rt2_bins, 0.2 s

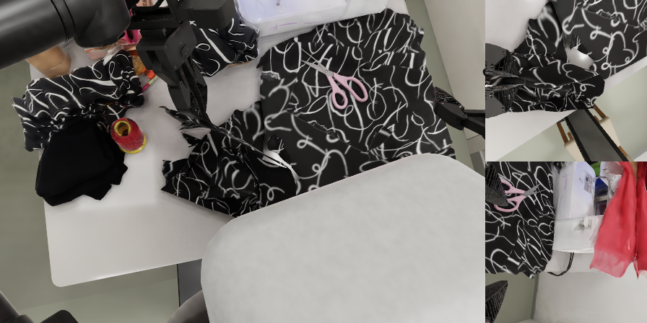R 376 -344 188, 78 21 -59, 26 -96 1, 92. L 360 117 162, -55 -23 -80, -79 45 42, 9. Camera 145 56 824, 17 -1 -98, -8 -100 0

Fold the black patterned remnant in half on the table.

0 128 128 128 128 128 128 0 133 127 121 128 128 128 255
